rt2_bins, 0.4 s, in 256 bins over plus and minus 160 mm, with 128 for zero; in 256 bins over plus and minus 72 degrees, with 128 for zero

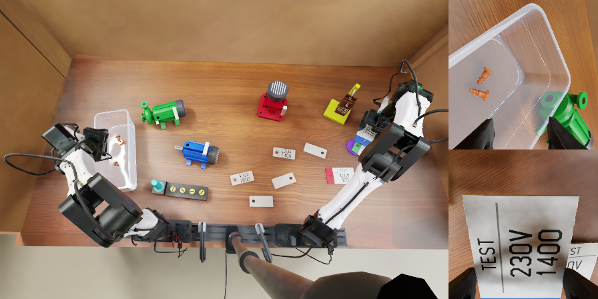R 381 -506 76, 0 0 -100, -48 -88 0, 63. L 302 469 143, 69 7 -73, 70 -32 63, 37. Camera -37 23 930, 36 2 -93, 4 -100 -1

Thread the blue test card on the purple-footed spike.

0 128 128 117 128 128 128 98 128 128 128 128 128 128 152
